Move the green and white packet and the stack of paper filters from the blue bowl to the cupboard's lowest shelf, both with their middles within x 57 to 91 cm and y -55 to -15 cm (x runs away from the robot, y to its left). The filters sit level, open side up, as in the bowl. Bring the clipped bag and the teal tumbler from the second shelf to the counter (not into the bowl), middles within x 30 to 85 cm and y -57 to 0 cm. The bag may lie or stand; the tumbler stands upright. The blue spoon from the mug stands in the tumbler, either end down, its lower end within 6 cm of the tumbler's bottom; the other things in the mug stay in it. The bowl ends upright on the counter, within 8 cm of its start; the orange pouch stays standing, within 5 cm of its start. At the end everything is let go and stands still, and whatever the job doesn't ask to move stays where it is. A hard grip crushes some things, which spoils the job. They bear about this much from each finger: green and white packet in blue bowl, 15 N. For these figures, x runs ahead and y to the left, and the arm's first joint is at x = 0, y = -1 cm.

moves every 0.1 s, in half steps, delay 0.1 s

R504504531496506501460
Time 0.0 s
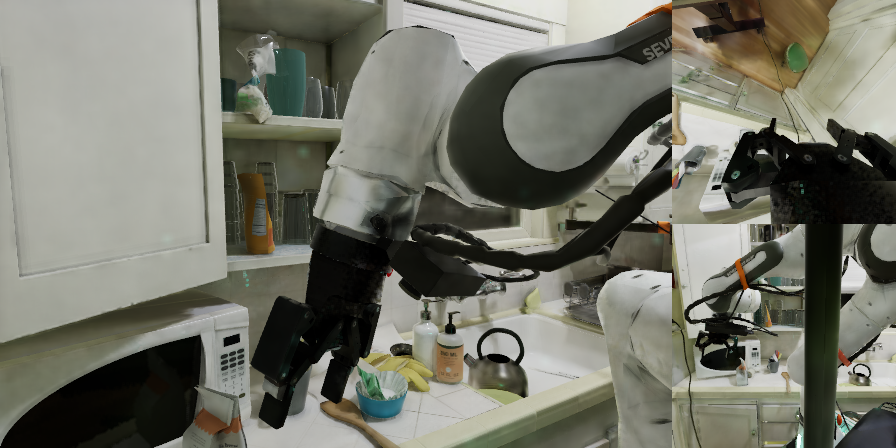C506 R494558341470595494448478417088e631472346

R509508562493512500460
R515516614487522502460
R521518653482528502460
R528522682479532505464
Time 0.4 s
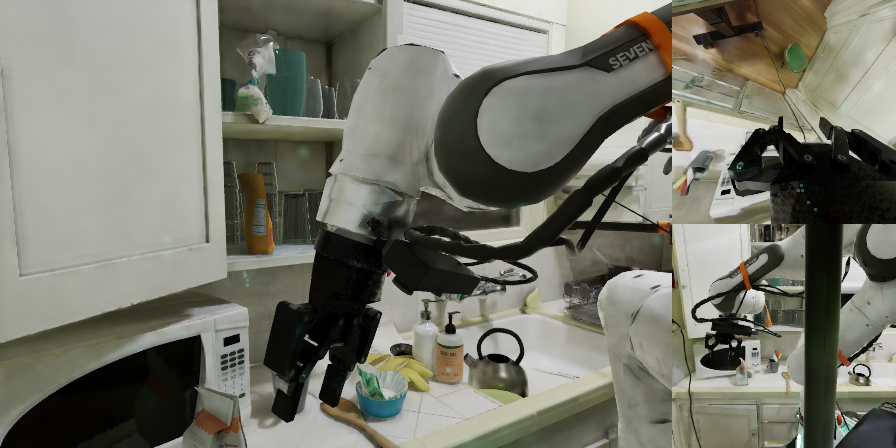C506 R496561353470595491440474424058e631472347

R534522690477534506473
R538526690477536509482
R540528686477536509490
R544534681476538507500
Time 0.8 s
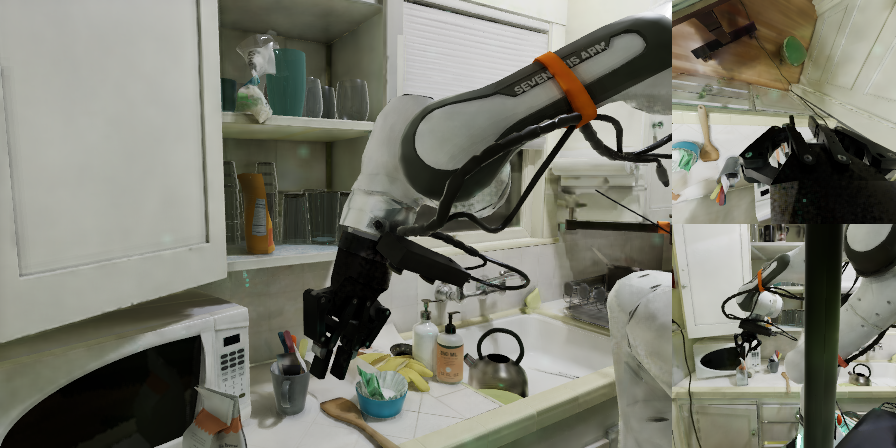C506 R501564379467593486429466438030e630471348

R546538680475538505500
R550542679476538504500
R551544681476538504500
R555544683475538503500
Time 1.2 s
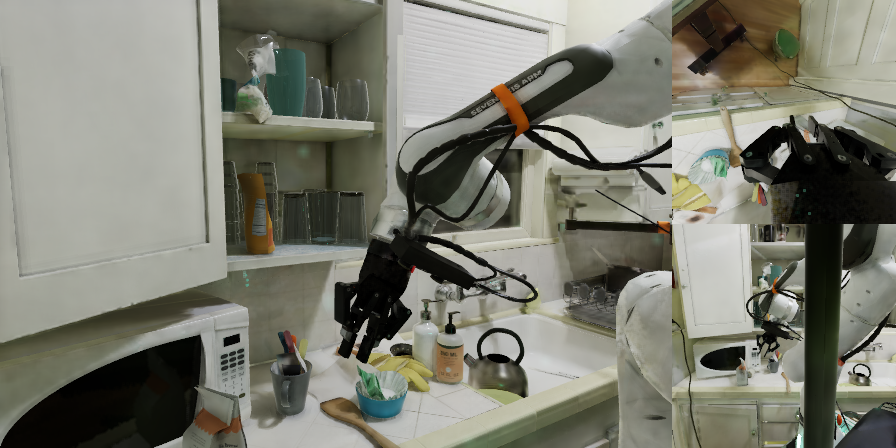C506 R512571408461590481419457461030e623468352

R558546683475538503500
R565552683475536503500
R572554679474536501500
R580558673471534500500
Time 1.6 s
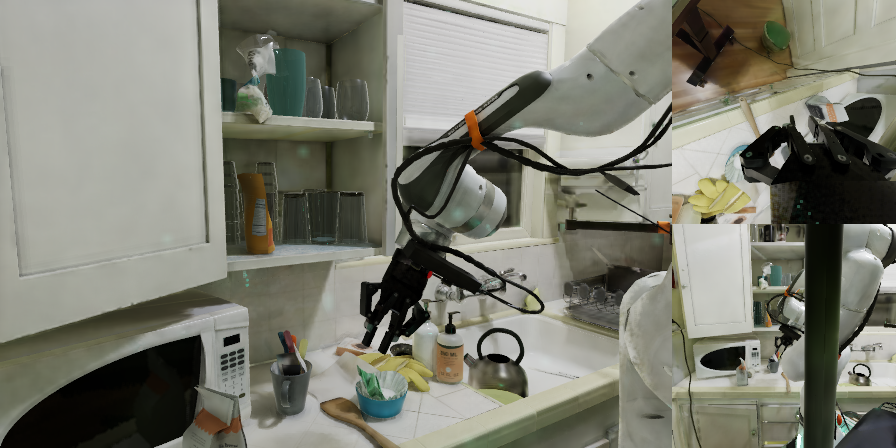C506 R521577431455587480414451482030e614465360

R585560672471534500500
R591562671474534501500
R595566670474534501500
R596568664476532500500
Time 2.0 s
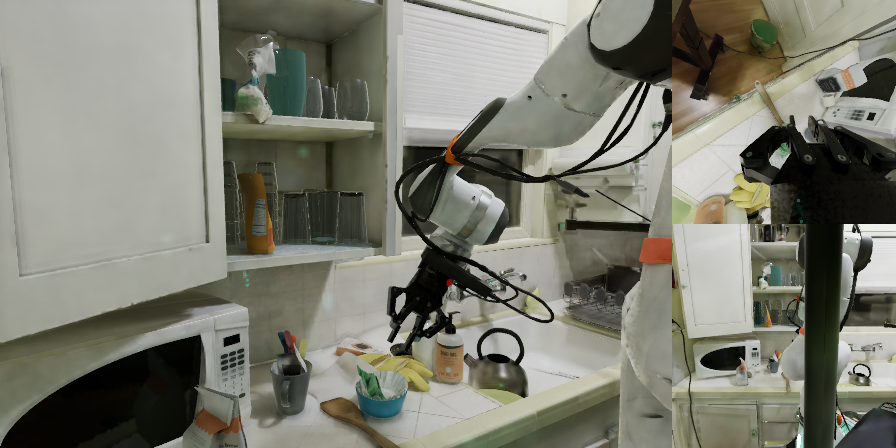C506 R535586455449583478414449507030e598465374

R597572659476530500500
R582564637478524500500
R568558616483518500500
R538538580487510499500
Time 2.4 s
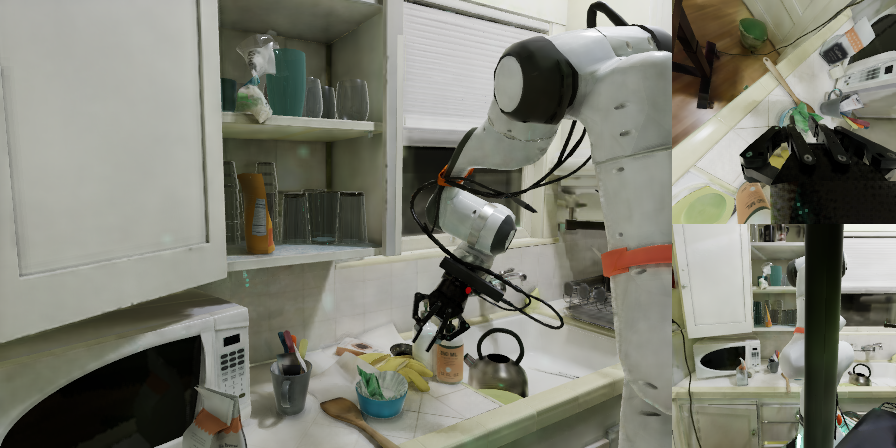C506 R552596477444580478418451529030e581472392

R514518549493504500500
R498502528
R490492517
R492488513499500506500
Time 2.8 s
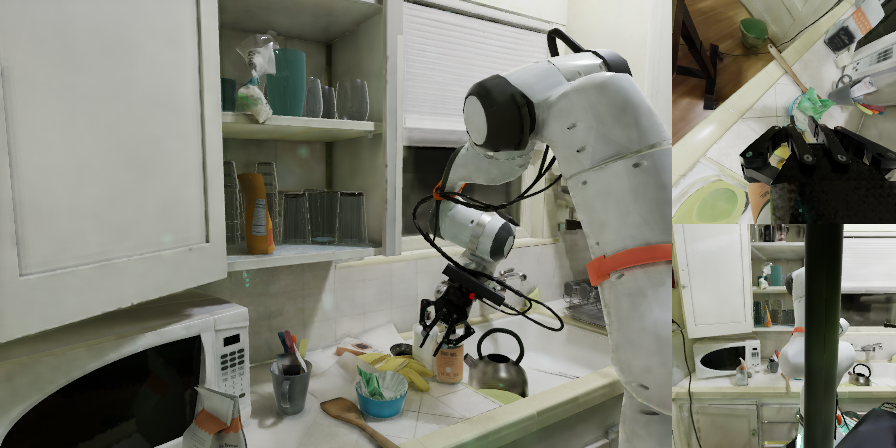C506 R555600481446581477417454531030e576477400

R492488510499500506500
R496492508
R499496506
hold
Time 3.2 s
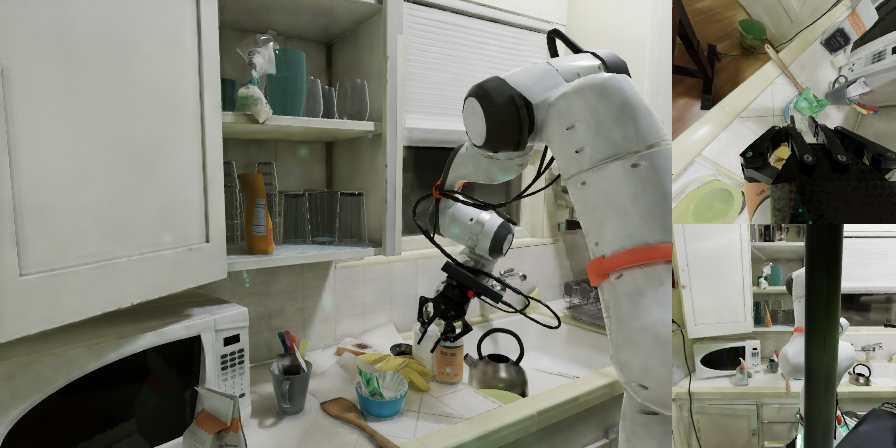C506 R554598483444580477418452532030e576477400

hold
hold
hold
hold
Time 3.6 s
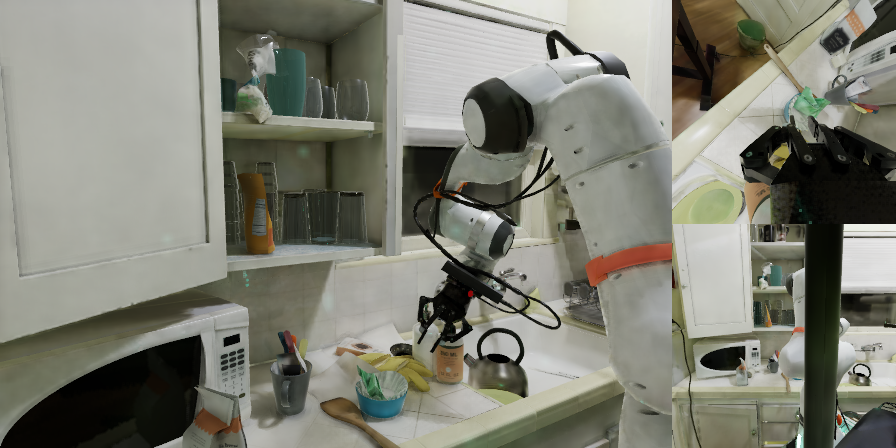C506 R554598483444579476418452532030e576478401

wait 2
R498510504513496501500
R493518507524492500500
R488534511542486500500
R482546510555482499500
R478548503562478499500
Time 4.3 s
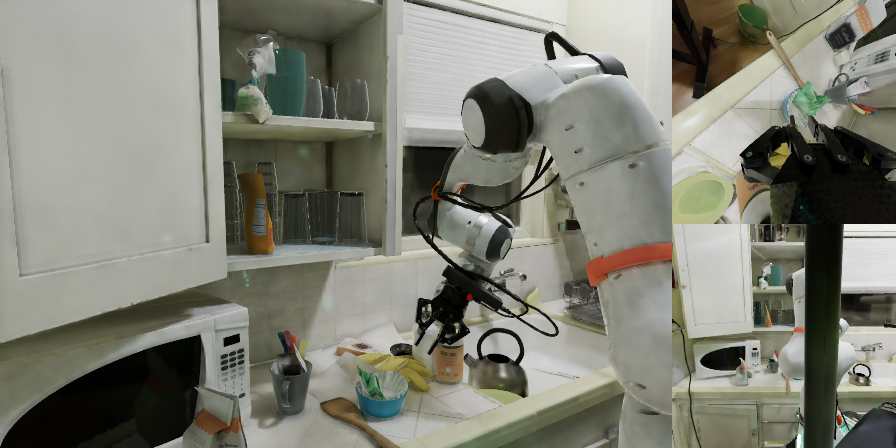C506 R552601486444581483418447521030e575478401

R477544499565476499500
R481540496567476498500
R485538496568476497500
R485542496563480496500
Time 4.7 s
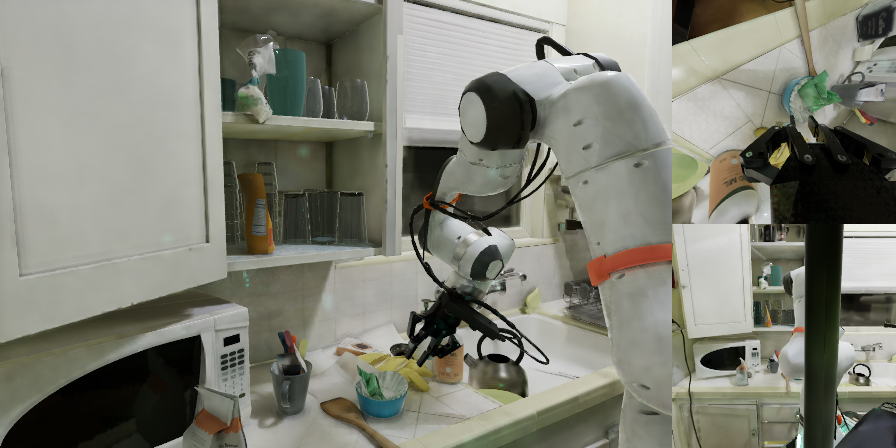C506 R547611490443582506418444489030e573477399

R483544497557482495500
R483546497539486493500
R488550501526490492500
R500538500515494490500
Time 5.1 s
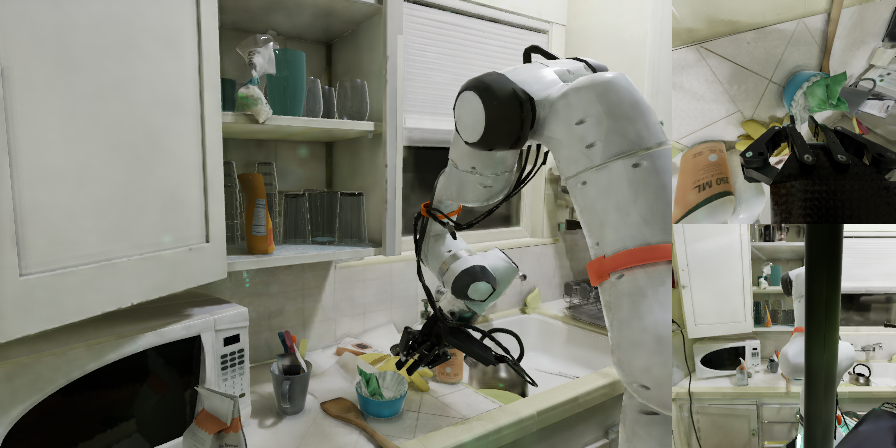C506 R542616490441578520420446472030e571478399

R509526503508498490500
R513514505506500491500
R516506506506502491500
R515504504504502492500
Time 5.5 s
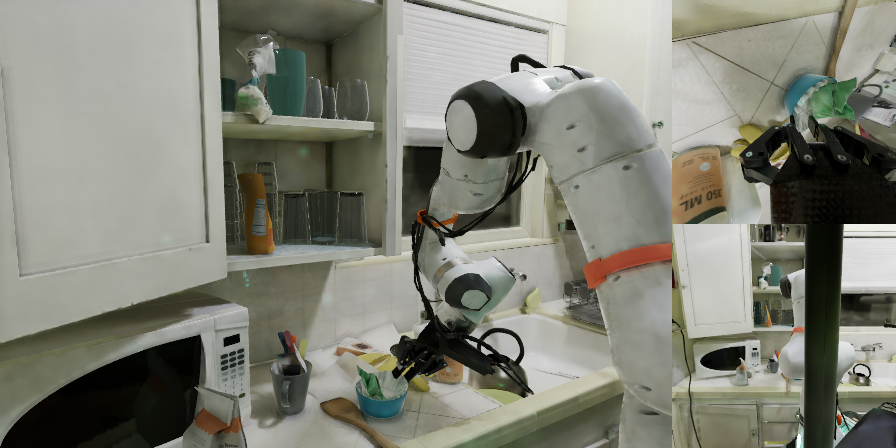C506 R541619490441578521421448468030e569480401

R516504501504502492500
R512502499504502495500
R508502497
R504500495
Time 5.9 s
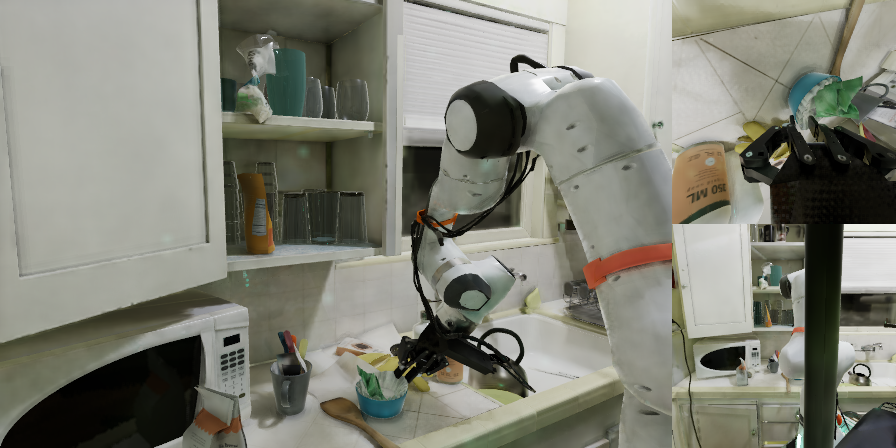C506 R542620491443579523419451468030e569480401

R503500493
R503498493
R501498494
R501496497
